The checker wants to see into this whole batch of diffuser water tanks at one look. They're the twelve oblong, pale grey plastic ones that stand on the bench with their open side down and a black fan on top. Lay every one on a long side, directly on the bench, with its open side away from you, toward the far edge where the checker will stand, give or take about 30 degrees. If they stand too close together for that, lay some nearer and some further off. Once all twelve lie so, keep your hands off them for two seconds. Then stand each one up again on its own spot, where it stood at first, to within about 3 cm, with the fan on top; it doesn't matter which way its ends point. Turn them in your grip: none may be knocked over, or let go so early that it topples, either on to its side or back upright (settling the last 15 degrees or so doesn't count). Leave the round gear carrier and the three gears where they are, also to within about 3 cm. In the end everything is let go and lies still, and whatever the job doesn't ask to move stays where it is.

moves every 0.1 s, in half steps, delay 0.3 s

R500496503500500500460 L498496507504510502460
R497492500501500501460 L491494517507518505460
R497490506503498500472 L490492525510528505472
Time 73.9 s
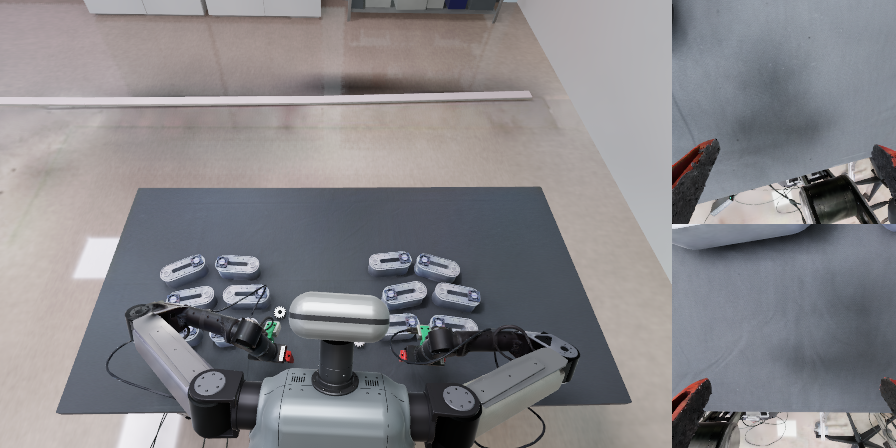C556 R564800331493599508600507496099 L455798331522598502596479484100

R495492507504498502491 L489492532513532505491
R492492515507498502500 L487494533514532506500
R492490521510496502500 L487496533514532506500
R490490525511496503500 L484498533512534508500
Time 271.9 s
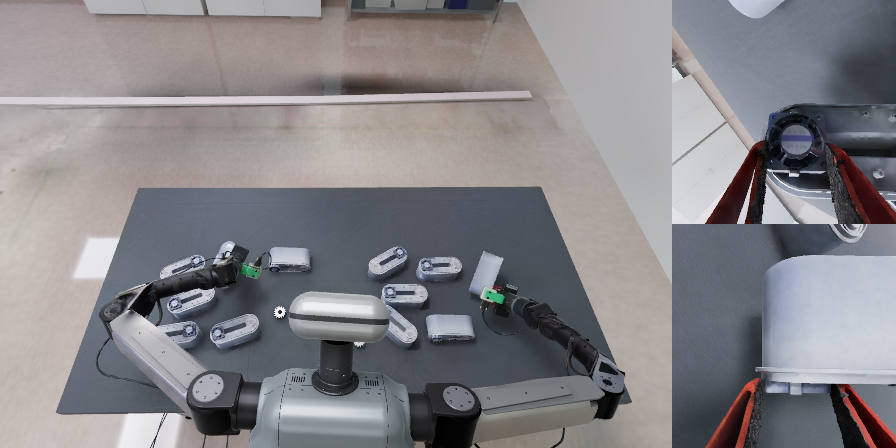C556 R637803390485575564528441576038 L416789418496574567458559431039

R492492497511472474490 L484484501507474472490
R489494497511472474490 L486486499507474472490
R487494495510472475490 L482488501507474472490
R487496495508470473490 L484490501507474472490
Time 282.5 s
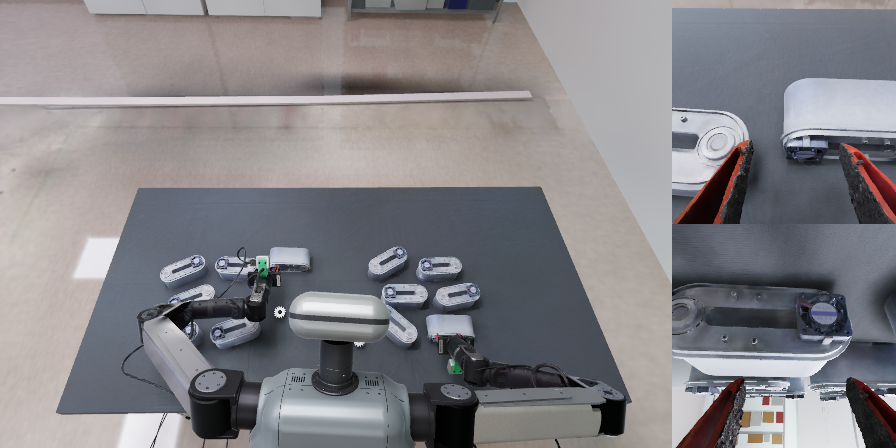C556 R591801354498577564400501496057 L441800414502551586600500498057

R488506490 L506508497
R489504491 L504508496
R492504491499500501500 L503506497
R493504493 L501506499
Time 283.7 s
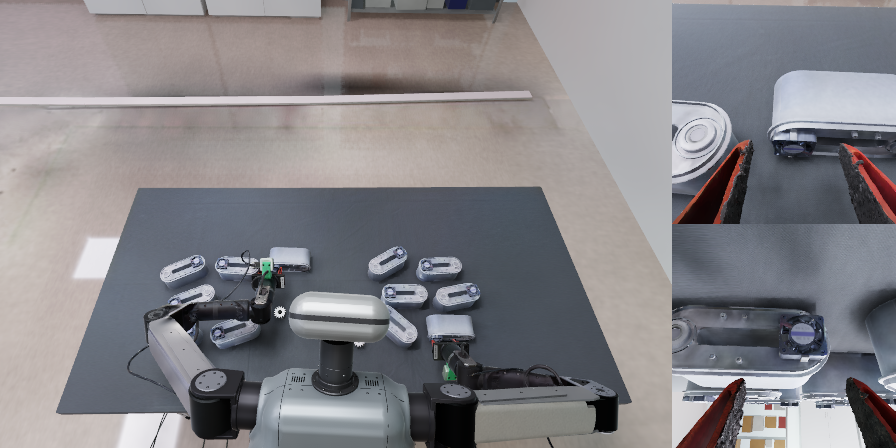C556 R587803350500578562400502498057 L444803413501550586600499499057

R492502494 L499504499
R494502497 L499504499
hold
hold
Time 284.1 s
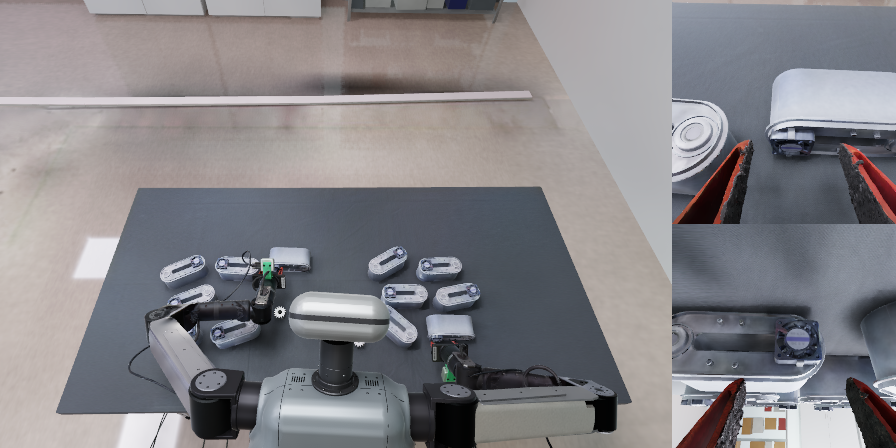C556 R586804348499579562400501498057 L445803413501550586600499499057

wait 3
R499508501500502500500 L500508503
R497516506 L498514507
R495520507500502500500 L500518508
R498518507 L503514506501500501500
R497516506 L503514506
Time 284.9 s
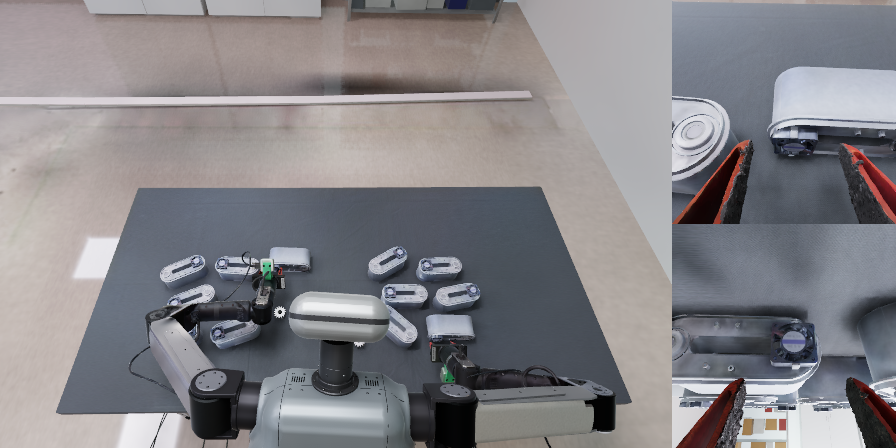C556 R585804348499579561400500498057 L444805414500550586600499500057

R498514507499502499500 L504514504
R498514507 L501512507
R500512508 L501510507
R500512508 L503508506
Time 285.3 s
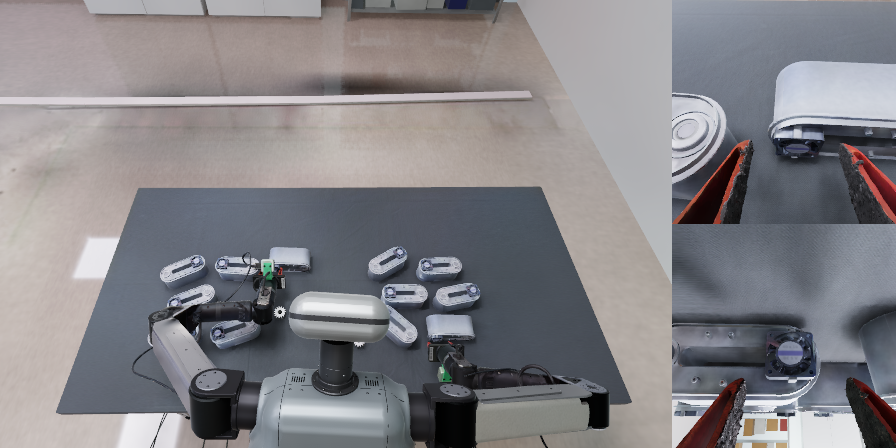C556 R585807350500579562400501499057 L444807415499550587600500500057

R501508507501502499500 L503508503
R500508506 L503506503
R500508506 L501506504
R501508507 L501506507
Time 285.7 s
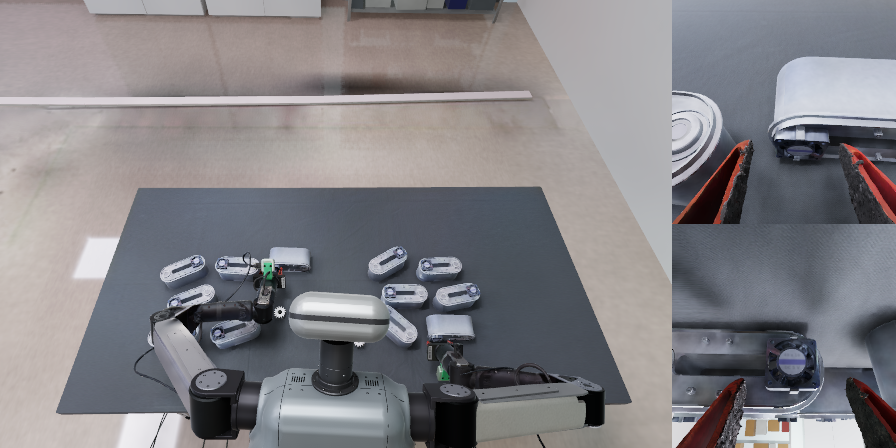C556 R585810351501579561400501500057 L444809416499550587600500501057

R501506507 L503504506500500500500
R501504507 L503504506
R501504507 L503504506
R501506507500502500500 L501504507
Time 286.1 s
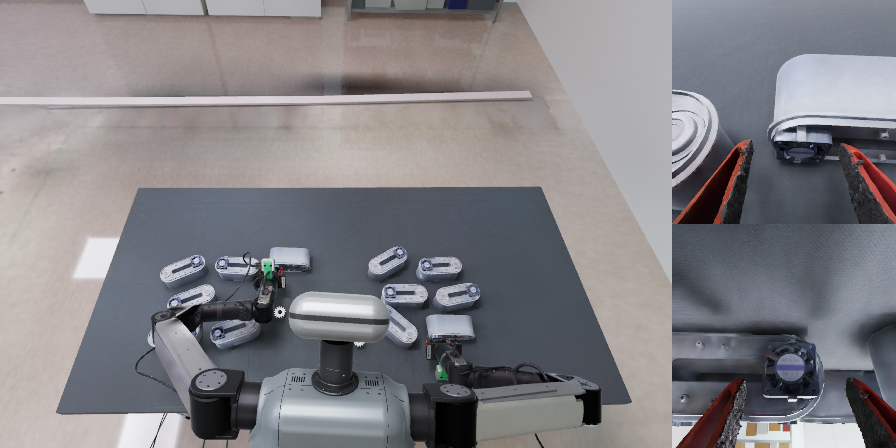C556 R585811352501579562400501500057 L444810417499550587600500501057

R501504507 L501502504
R500502508 L504500504
R501500510 L504500507
R502500511 L502500509
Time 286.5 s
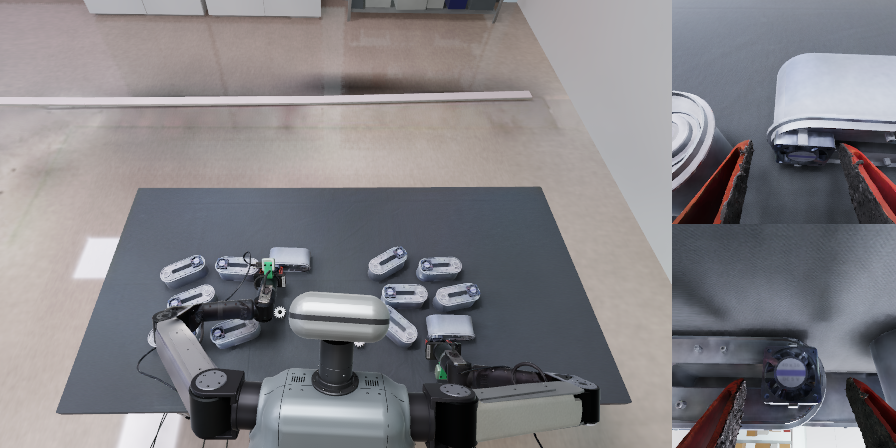C556 R585812352501579562400501501057 L443811418499550587600501501057

R504500513 L502502509
R502500511 L503500506
R502498509 L503500503
R501498507
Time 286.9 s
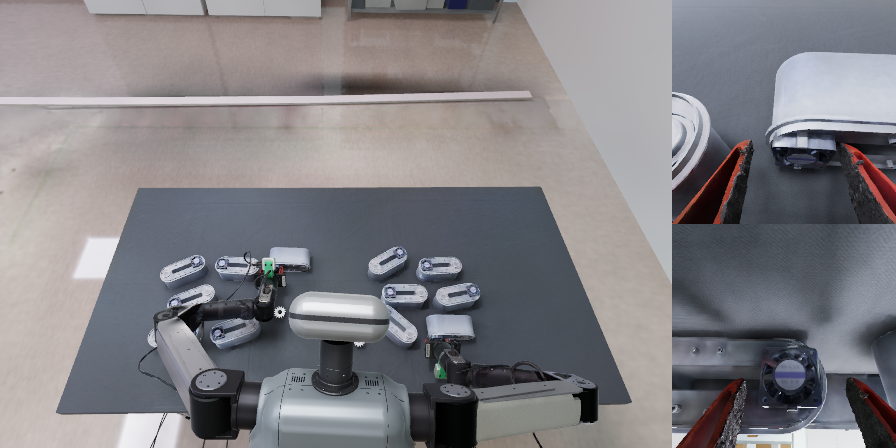C556 R585812353502579561400501501057 L444812419499550587600501501057

R501498504
R501500504
R501500504
R501498504
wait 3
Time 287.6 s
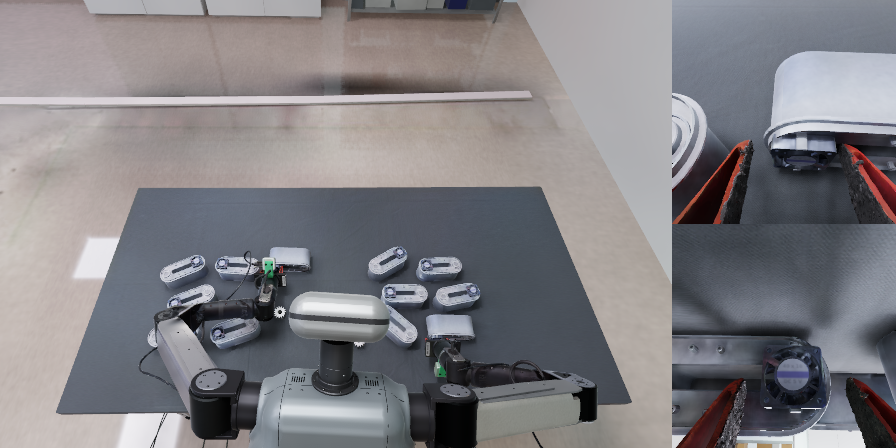C556 R585812354502579562400501502057 L444812419499550587600501500057

hold
R500500500500500500460 L500500500500498500460
R500500500500500500460 L500500500500498500460
R500500500500500500460 L503500500500500500460
R500500500500500500463 L500500500499500501462
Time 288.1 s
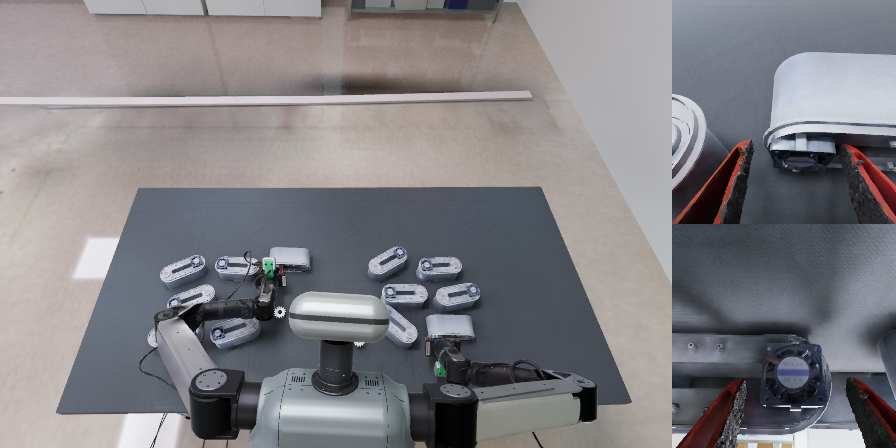C556 R585812354502579562400501502051 L444812419499550587600500500051

R500500500500500500463 L499500501499500501462
R500500500500500500463 L500500500499500499462
hold
hold
